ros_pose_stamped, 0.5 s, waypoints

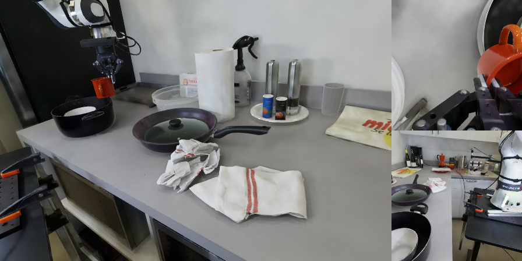R 546 376 185, -7 -8 -99, -83 56 2, 7. Camera 265 -664 398, 50 75 -44, 80 -59 -9
pose: {position: {x: 0.5461, y: 0.3764, z: 0.1853}, orientation: {x: 0.469, y: -0.882, z: 0.017, w: 0.049}}
gripper: {position: 0.0067}

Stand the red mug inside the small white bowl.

pose: {position: {x: 0.4525, y: 0.3983, z: 0.1758}, orientation: {x: 0.451, y: -0.888, z: 0.042, w: 0.074}}
gripper: {position: 0.0003}
